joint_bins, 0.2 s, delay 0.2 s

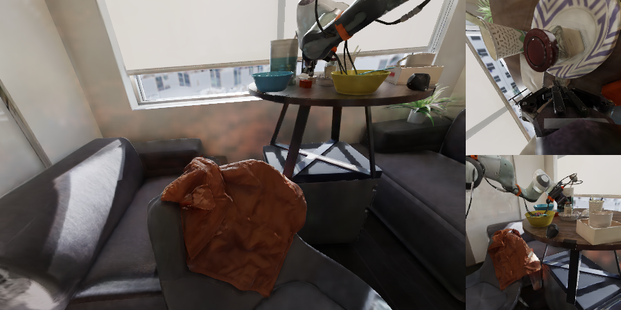R joints -9 48 -6 -60 -37 133 -10, 844 -278 44, 35 -58 -73, -19 72 -67, 0. Camera 177 522 148, 78 -41 -47, -49 -87 -6

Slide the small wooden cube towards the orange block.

128 128 128 128 129 128 128 0
